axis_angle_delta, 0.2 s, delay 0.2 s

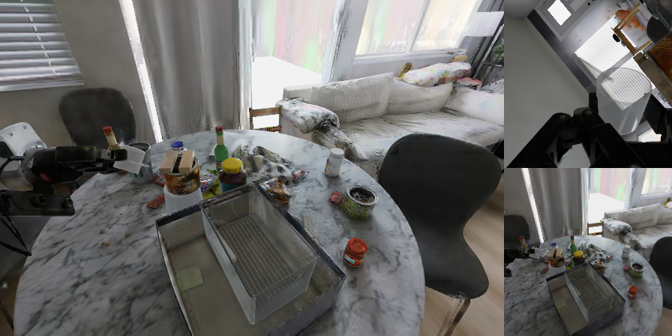R 476 -34 250, 63 -77 8, 57 39 -73, 45. Camera 298 -462 504, 67 46 -58, 57 -82 1

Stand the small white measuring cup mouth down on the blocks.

position: 3.9 -1.6 3.1; rotation: 0.40 -0.90 0.18 23.2; gripper: 0.6
